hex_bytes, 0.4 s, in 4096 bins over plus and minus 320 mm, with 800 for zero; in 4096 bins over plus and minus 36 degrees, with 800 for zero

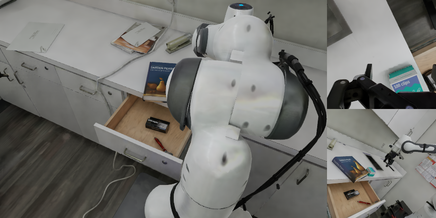R 253 702 706, 5 100 -3, -82 3 -57, 88. Camera 860, 1 76 65, 100 -1 0

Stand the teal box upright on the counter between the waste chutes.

65F8988F87DD7A14C8000
